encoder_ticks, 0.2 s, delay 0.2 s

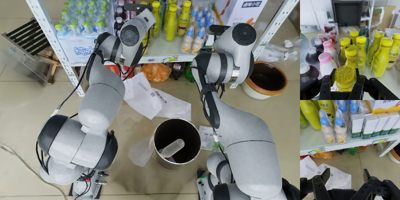R joints -20 -43 29 -129 17 124 4, 474 -231 520, 57 -3 -82, -4 -100 0, 80. L joints 49 -30 -64 -119 -13 165 -16, 645 116 562, 89 -1 -46, -2 -100 -1, 48. Camera -173 11 1138, 52 3 -85, 9 -100 2
1815,1558,2377,583,2239,3454,2097,80,2610,1710,1317,698,1905,3922,1867,48

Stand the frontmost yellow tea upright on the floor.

1815,1558,2377,583,2239,3454,2097,80,2606,1710,1320,700,1902,3921,1865,3
